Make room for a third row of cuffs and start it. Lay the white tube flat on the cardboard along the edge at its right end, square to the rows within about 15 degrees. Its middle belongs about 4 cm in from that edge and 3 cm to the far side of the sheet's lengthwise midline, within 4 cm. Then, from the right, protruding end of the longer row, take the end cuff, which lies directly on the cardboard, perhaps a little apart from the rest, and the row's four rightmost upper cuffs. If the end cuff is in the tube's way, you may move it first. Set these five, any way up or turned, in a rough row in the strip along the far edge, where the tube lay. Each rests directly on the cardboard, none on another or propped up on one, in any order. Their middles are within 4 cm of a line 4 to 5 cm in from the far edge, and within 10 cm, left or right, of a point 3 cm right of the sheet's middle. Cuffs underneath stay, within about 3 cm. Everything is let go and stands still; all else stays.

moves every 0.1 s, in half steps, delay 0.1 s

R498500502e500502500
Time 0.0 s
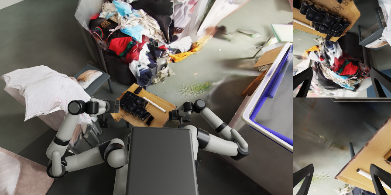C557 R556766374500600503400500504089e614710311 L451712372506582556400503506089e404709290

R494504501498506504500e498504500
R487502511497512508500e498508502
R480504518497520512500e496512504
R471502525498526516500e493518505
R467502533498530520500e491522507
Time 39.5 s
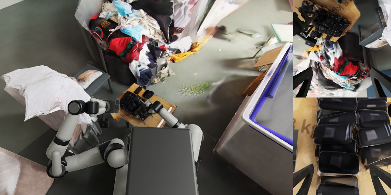C557 R491783407453581534558500582089e571743334 L451712372506582556400503506089e404709290

R497532492
R497528490
R495526489
R495518491498498500460
R495512491498498500460
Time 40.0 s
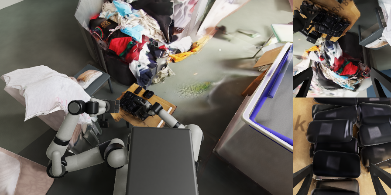C557 R491788408453581535558499582089e570744333 L451712372506582556400503506089e404709290

R495506491498498500460
R497508492498498500460
R497508494498498500460
R497506494498498502460
R496486496
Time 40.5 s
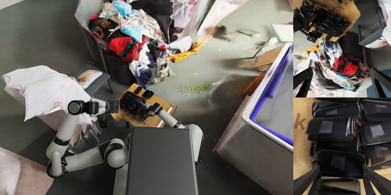C557 R491789407453582534557499582062e570744333 L451712372506582556400503506089e404709290

R498466496
R500444498
R502434498
R527426535
R548428565
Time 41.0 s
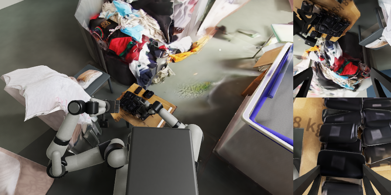C557 R491780406452582532556501583061e571742335 L451712372506582556400503506089e404709290

R541454552e525454535
R518486518e515476516
R502502496
hold
hold
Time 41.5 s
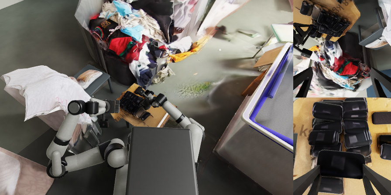C557 R496772413452581533556500583061e575735340 L451712372506582556400503506089e404709290

hold
hold
R505502513e500496504
R515512536e501488512
R532524563e502478520
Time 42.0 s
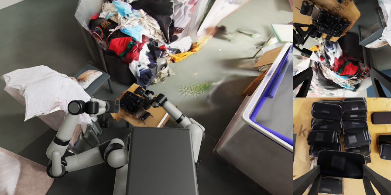C557 R496772414452581533557500582061e575735340 L451712372506582556400503506089e404709290

R553522590502502500490e503468526
R570518601e505462529
R575518594e503460528
R574512580502498498490e501462526
R564504561e500468520
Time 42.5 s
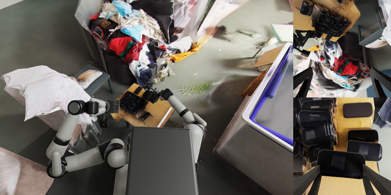C557 R512781434452581532557501582061e576728346 L451712372506582556400503506089e404709290

R542498538500498498490e499478514
R518496518e497490508
R501494506
R494492503
R496494504
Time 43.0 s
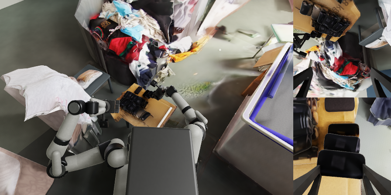C557 R519782441452582532556501583061e576724348 L451712372506582556400503506089e404709290

R498494502
R498494504
R500496504
R500496502
hold
hold
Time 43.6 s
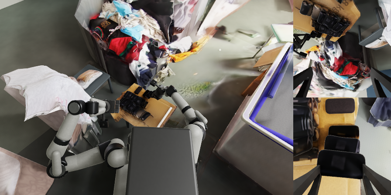C557 R519782441452582532556501583061e576724348 L451712372506582556400503506089e404709290

hold
R500512500
R500524500
R500532498
R498530498
R498532496
R498532498
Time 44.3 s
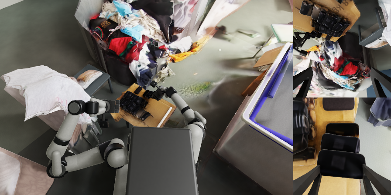C557 R519786442452582532556500583061e574725348 L451712372506582556400503506089e404709290

R498534498
R498530498
R498524498
R498520498
R500512498500500498524
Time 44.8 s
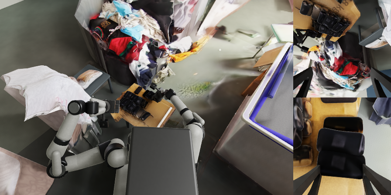C557 R519792442452582532555500583061e573727348 L451712372506582556400503506089e404709290

R500508498500500498524
R500504500500500498520
R500504498
R498504498
R498504498
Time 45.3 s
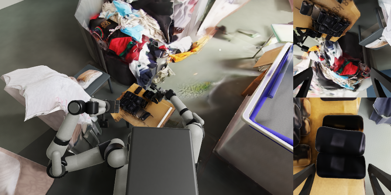C557 R519793442452582532556500583083e573727348 L451712372506582556400503506089e404709290

hold
R500476500
R500452500
R474434477500500502507
R452428455500500500507
R432438435500498500505
R429444431
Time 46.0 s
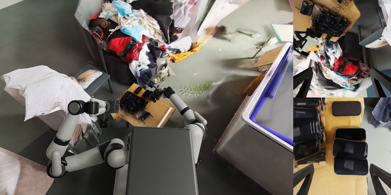C557 R513779437453581534556498583088e576726347 L451712372506582556400503506089e404709290

R456474453
R486500481
R505510494
R507510495
R507508495
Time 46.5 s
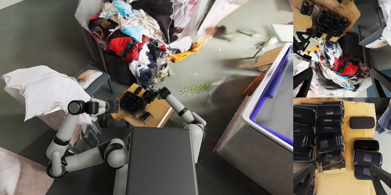C557 R504772430451580534555498584089e575728346 L451712372506582556400503506089e404709290

R507508495
R502506496
hold
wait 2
R470514475498498500500e486516495
R409536423e458552480
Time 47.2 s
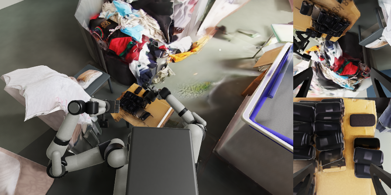C557 R505774429453582533556499583089e574729345 L451712372506582556400503506089e404709290

R358540375e433582463
R366516388499494506500e435570463
R440494456501498506500e468532483
R497490508
R509494515
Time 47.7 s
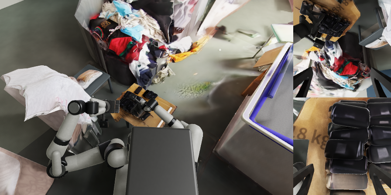C557 R482781408450582529553502585089e565741339 L451712372506582556400503506089e404709290

R503496508
R503494508
R503494508
R503494506
R502496504
R500498502
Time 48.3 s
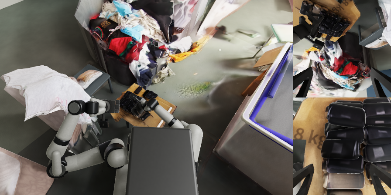C557 R483780409451582530554501584089e565741339 L451712372506582556400503506089e404709290

R500498502
hold
R502510502500502500500
R504522500
R502524500500504500500
R502532496
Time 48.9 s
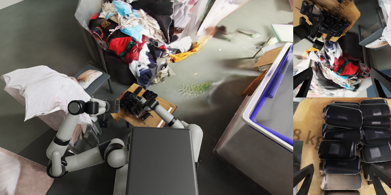C557 R484780410451581532555500584089e565741339 L451712372506582556400503506089e404709290

R498536496
R496536496
R497534494
R497526494
R495522493
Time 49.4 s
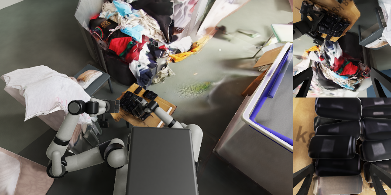C557 R485788411453581533557499582089e565743337 L451712372506582556400503506089e404709290

R493514493500498500460
R493510491498498500460
R493508491498498502460
R495508491498498502460
R495506491498498502460
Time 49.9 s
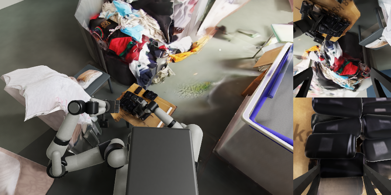C557 R485790412453582534557499582064e564743337 L451712372506582556400503506089e404709290

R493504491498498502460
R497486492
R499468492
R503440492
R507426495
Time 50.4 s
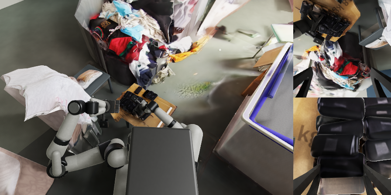C557 R484787409452582532556500583064e565742337 L451712372506582556400503506089e404709290

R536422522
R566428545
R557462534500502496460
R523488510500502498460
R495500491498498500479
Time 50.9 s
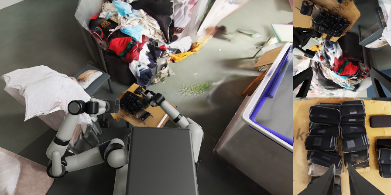C557 R494772416453581534557498582012e571736341 L451712372506582556400503506089e404709290

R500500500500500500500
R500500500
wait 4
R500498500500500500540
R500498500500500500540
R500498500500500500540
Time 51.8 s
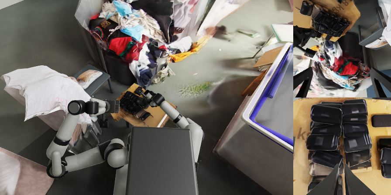C557 R494773415453582534557499582019e571737341 L451712372506582556400503506089e404709290

R500498500500500500540
R500498500500500500540
R500500500500500500533
R500500500500500500516
R500500500500500500506
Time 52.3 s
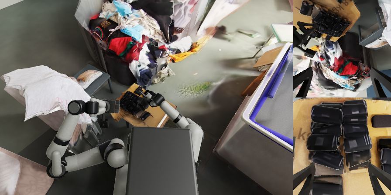C557 R494772415453582534557499582086e571737341 L451712372506582556400503506089e404709290

hold
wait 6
R494506497500504500500e488512495
R477522488500514502500e462540478
R462538476500526502500e428570453
R461542466498534504500e408580437
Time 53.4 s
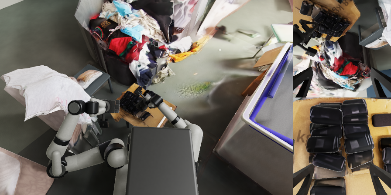C557 R491775414456581538562498578089e566741338 L451712372506582556400503506089e404709290

R471532467496536504500e410566435
R484518478496526504500e436540453
R495506491498512502500e472516479
hold
R504500504
